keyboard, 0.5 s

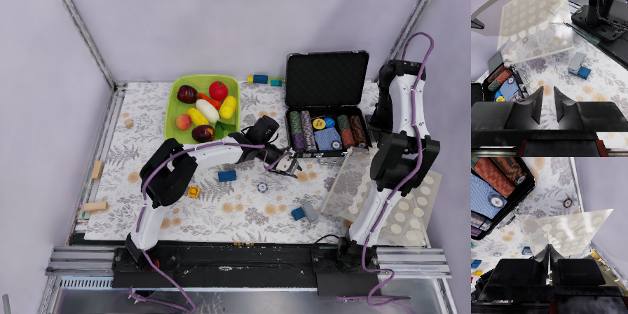R 431 760 496, 26 96 -9, 82 -27 -50, 2. L 181 834 433, 85 39 -36, -49 36 -79, 26. Camera 950, -2 86 51, 100 2 0

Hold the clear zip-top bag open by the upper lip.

R> a10 f2 s2 k1 q7 x2
